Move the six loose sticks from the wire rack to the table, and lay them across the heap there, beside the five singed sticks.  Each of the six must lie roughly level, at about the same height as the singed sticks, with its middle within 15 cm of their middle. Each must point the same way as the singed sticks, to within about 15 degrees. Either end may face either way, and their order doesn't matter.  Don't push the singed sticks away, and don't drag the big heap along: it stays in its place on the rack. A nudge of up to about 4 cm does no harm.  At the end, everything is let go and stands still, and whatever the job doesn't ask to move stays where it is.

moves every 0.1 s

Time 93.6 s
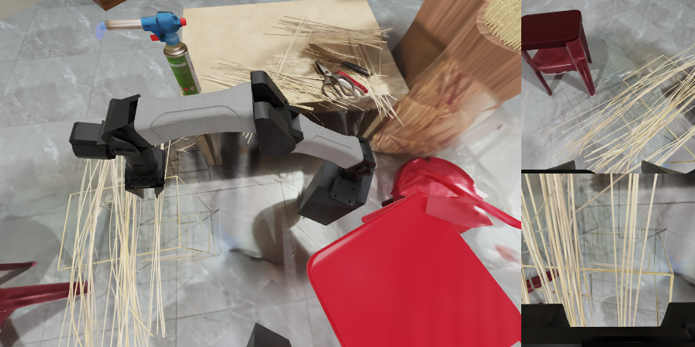C568 R432639289472596498596528510029 L423595210435567535543495590073

R499541501501501492493
R500535501501501493490
R507533501501501492500
R511534502501501490492
R511534502501501490500
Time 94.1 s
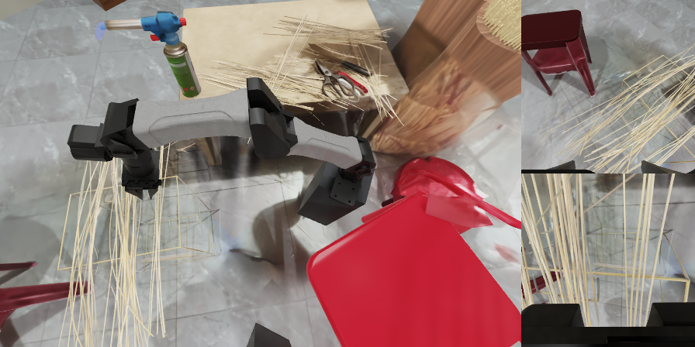C568 R429641288470595497595530510015 L423595210435567535543495590073

R511534502501501490494
R510531501501500491500
R508523502501501493500
R506514501501500496500
R506514501500500496500
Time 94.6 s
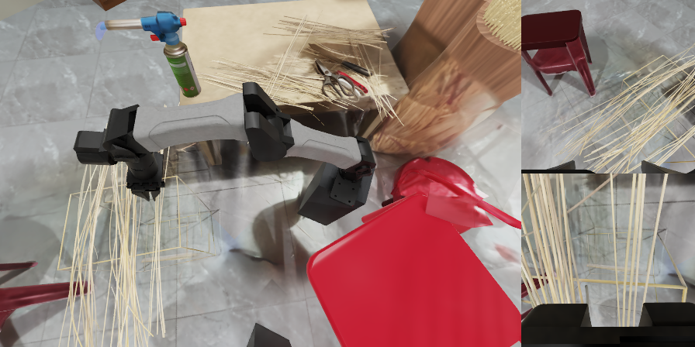C568 R430645288475597497596526510012 L423595210435567535543495590073

R506514501500500496500
R506513501500500496495
R506513500501500496495
R504512500501500497495
R503511501
R495505501500500505500
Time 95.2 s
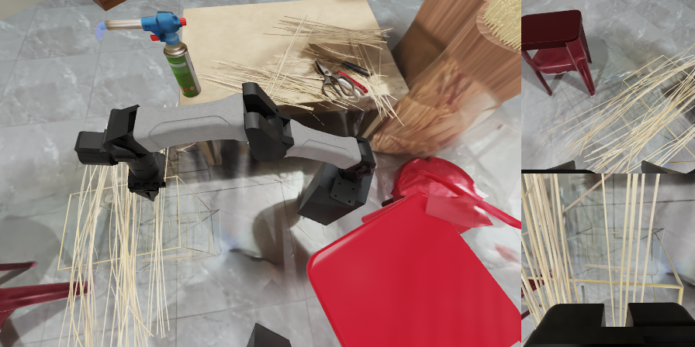C568 R431645288476597497597524509000 L423595210435567535543495590073

R488499500499500513500
R485495500498500523500
R482490499497500531500
R481485499496499539500
R479479499496499544500
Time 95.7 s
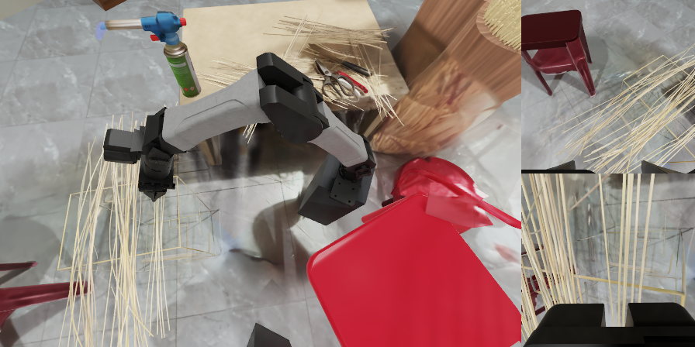C568 R431646288452587494587549507000 L423595210435567535543495590073

R480472499496499549500
R481464498495499551500
R484453499495499554500
R488442499494499555500
R496434501493500554500
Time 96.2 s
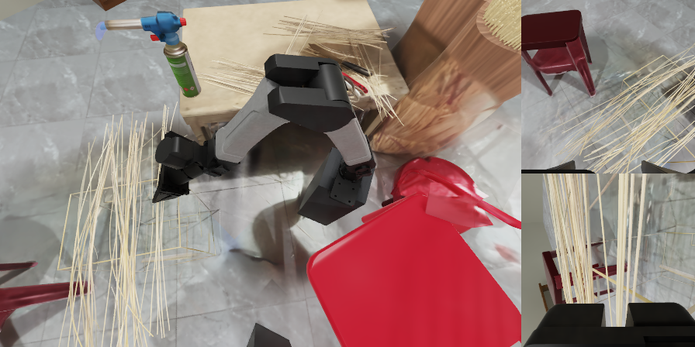C568 R430648287416553490553585502000 L423595210435567535543495590073

R501425502492500554500
R500425502492500542500
R500428502493500529500
R498435501495499521500
R498443501497499517500
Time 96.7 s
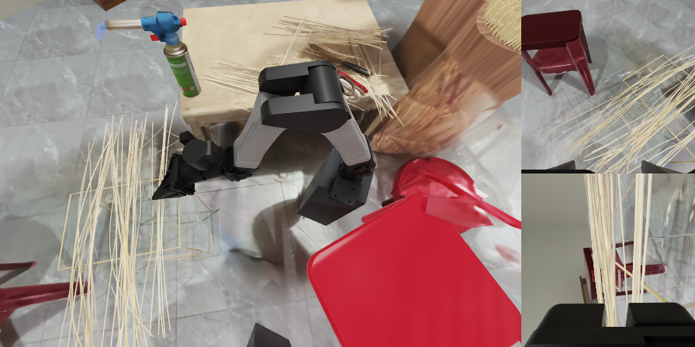C568 R431643288405530489530595496000 L423595210435567535543495590073

R498446501498499515500
R498447501498499515500
R499448501498499514500
R499448501498499514500
R498452500499499513500
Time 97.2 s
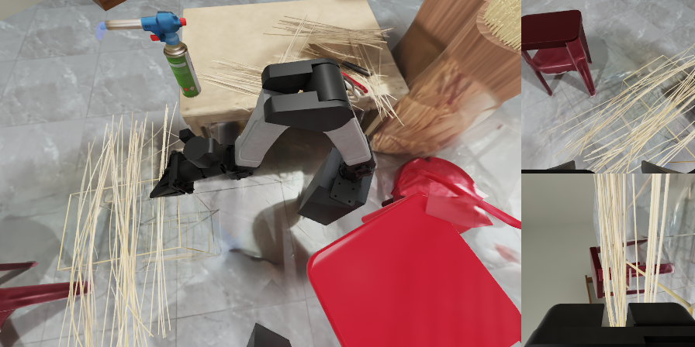C568 R431638288404525489525597495000 L423595210435567535543495590073

R498460500499499511500
R499475499500499507500
R500492499
R500503500
R500506500
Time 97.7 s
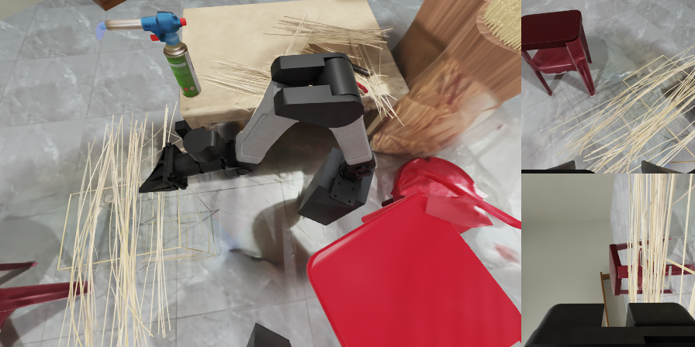C568 R430629288402515488516599494000 L423595210435567535543495590073

R500506500
R500506500
R500506500
R500506500
R500506500
R500506500
R500506500
R500505500
R500504500
R500504500
R500503500
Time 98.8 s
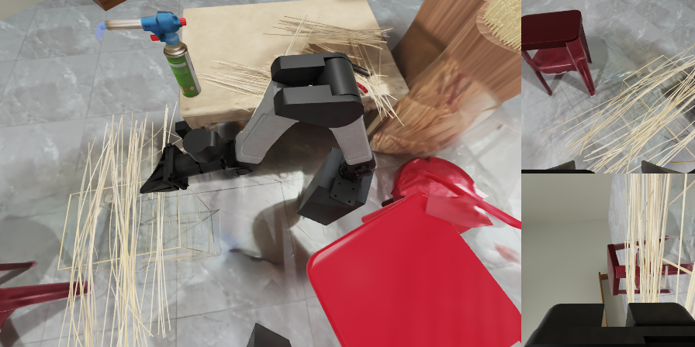C568 R430629288402516488517598494000 L423595210435567535543495590073

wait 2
R501502500502500492514
R503502501503500484508
R503499501505500478511
R502487501506499478500
R501483501506499478514
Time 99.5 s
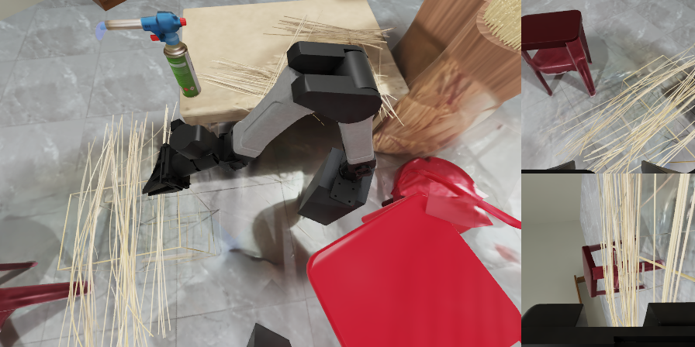C568 R432631288408538488539592497014 L423595210435567535543495590073

R504491501507499476500
R509502502507499472510
R512508502507499470506
R515510501507499470510
R515511501507499470506
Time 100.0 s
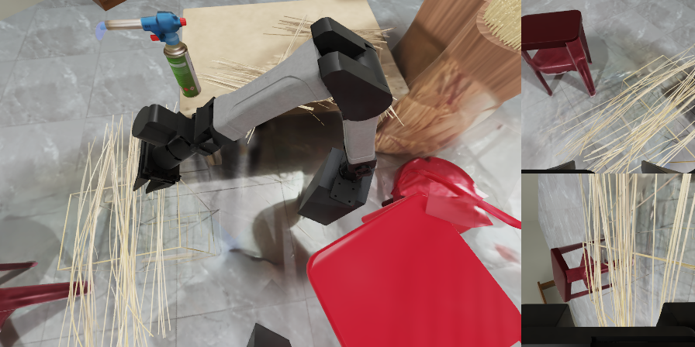C568 R432626288423563489563578503028 L423595210435567535543495590073

R514523502507500469511
R513537504508500466507
R514548504508500466511
R516547504507500468506
R516539503506500473500
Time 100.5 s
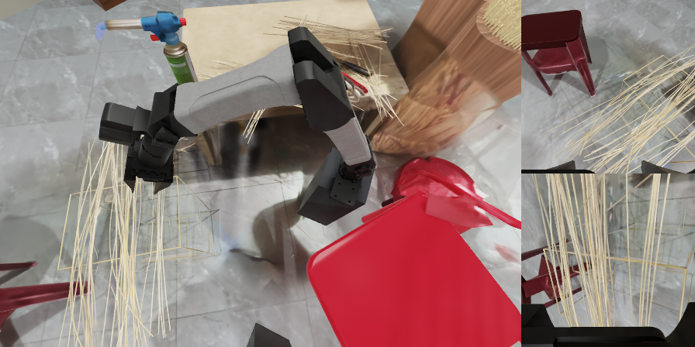C568 R433631289448585492585553506044 L423595210435567535543495590073

R514525502506500482500
R510518502505500486506
R507516501505499488506
R501516500505499489500
R502518500505499488500
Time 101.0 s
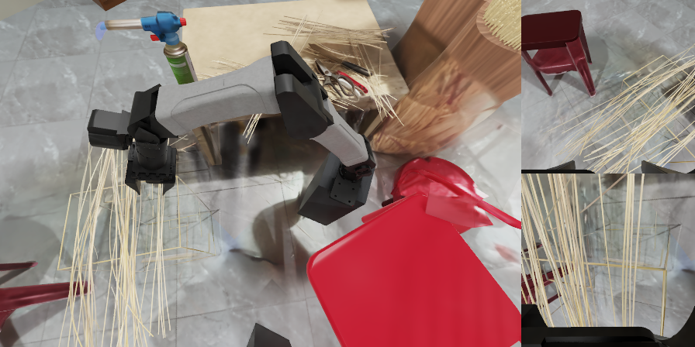C568 R435635289462592493592538506050 L423595210435567535543495590073

R504519500505499487500
R505516500505499490500
R506513499504499493500
R506510499504499495500
R501508499504499498500
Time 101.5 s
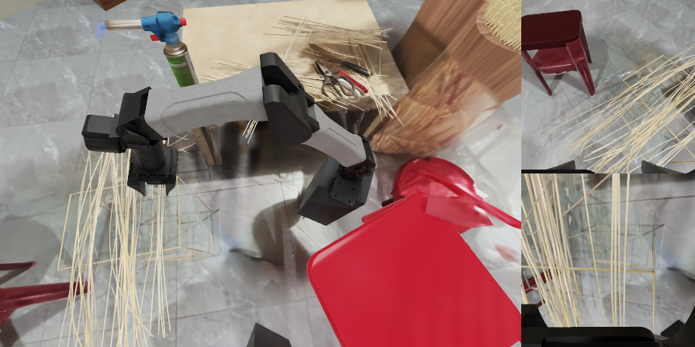C568 R436637290471596495595529507050 L423595210435567535543495590073

R498507498504499499500
R497507498503499500500
R497506498503499500500
R498504499
R498502501
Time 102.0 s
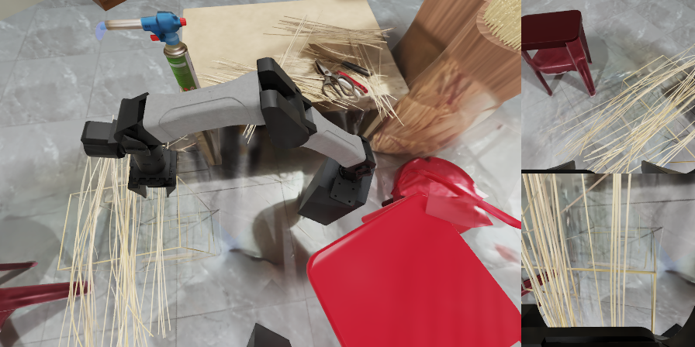C568 R436639289472596497596528508050 L423595210435567535543495590073

hold
hold
hold
R497505500
R495511500499500499500
R494516500
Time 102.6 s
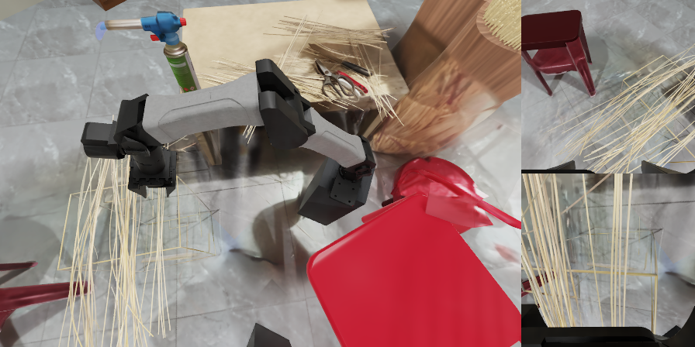C568 R435641289472596498596528509050 L423595210435567535543495590073

R494517499
R496515499500500499500
R495508499
R493506499
R492505499499500501500
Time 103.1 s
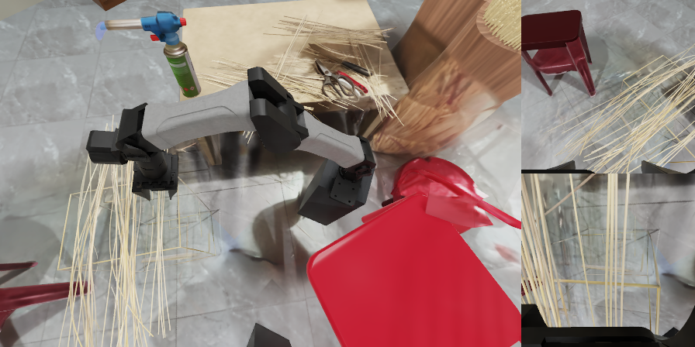C568 R435646289475597498597525509050 L423595210435567535543495590073

R491506499
R493508499
R497508499
R498506499
R497504499
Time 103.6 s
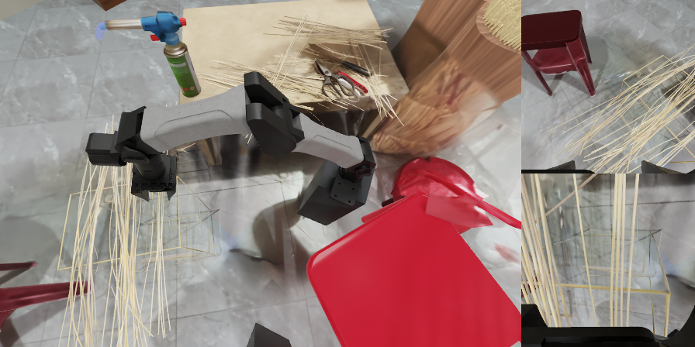C568 R434647289475597498596525509050 L423595210435567535543495590073

R497503499
R497502499
R497503499
R497503499
R497502499
R497502499
R498501499
hold
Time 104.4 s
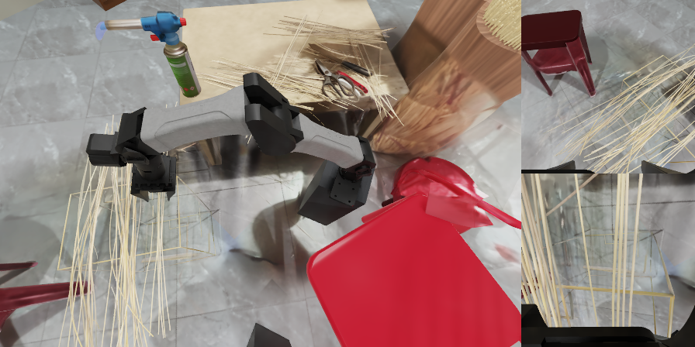C568 R433648289475597498596526509050 L423595210435567535543495590073

hold
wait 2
R502501500
R502501500
R502501500
R502501501
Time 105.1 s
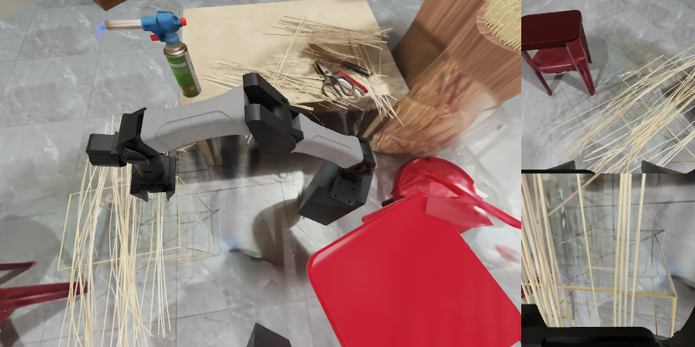C568 R433648289474597498596526509050 L423595210435567535543495590073

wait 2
R500498499
R500498499
R500498500
R500498500
R500498499
R500498499
R500498500500500500490
R500498500500500500490
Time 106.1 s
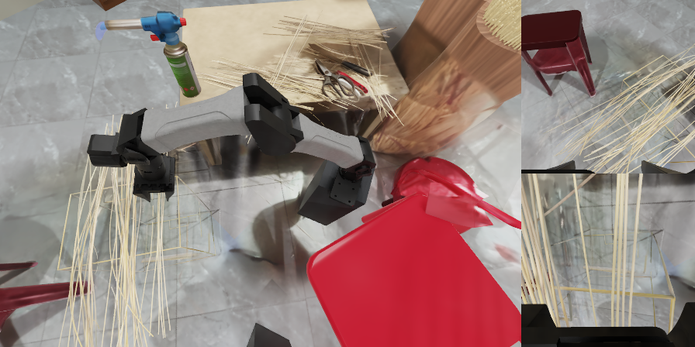C568 R433649289475597498596525509039 L423595210435567535543495590073

R500498500500500500490
R500498500500500500495
R500498500500500500490
R500498500
R500498500500500500492
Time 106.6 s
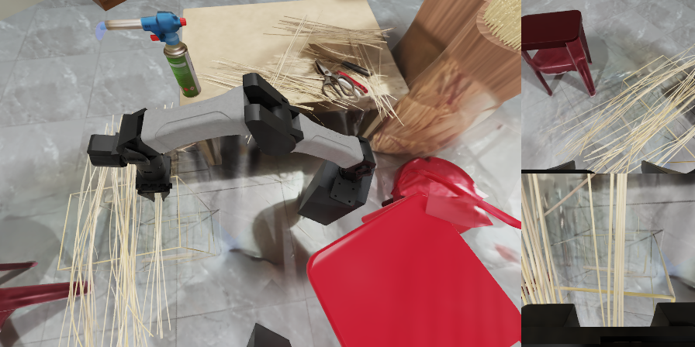C568 R433649289475597498596525509023 L423595210435567535543495590073

hold
R499498500500500500493
R500498501
R500498501500500500495
hold
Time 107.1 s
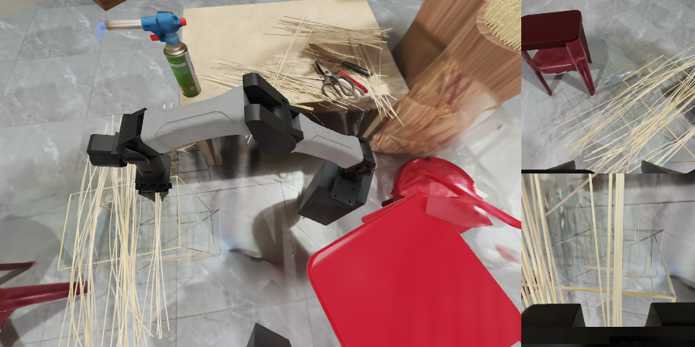C568 R433649289475597498596526509015 L423595210435567535543495590073

R500499500500500499495
hold
hold
R502506501
R504509501
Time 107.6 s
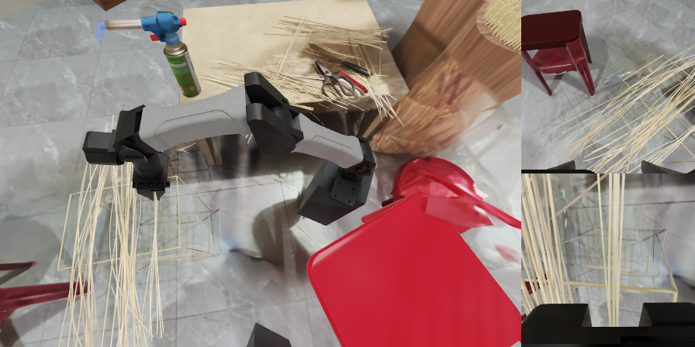C568 R432646289474596498596526509011 L423595210435567535543495590073

R503508500
R502506500500499499495
R501504500500500499495
R501502501500500500494
R502503501
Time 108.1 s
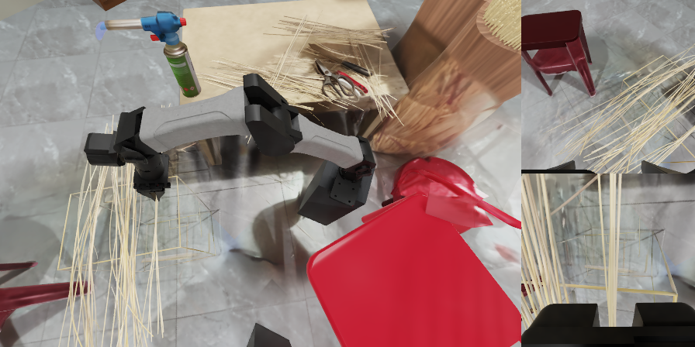C568 R433647289474597498596526509005 L423595210435567535543495590073

R502503501
R502503500
R502503500
R502503501
R502503501
R502503501
R502503500
R502503501
R502503501
R502503501
R502503500
R495496500500499507496
R489489499499500514496
R486484499498500524496
R483480499497500531496
